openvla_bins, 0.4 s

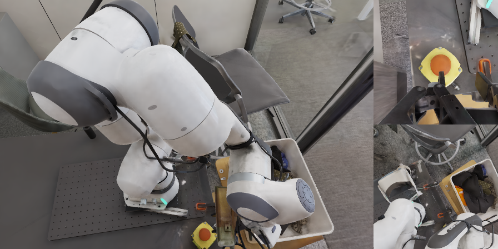R 92 320 700, -46 50 73, 2 -82 58, 46. Camera 1028, 0 -56 -83

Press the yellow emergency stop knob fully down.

128 128 128 128 129 128 205
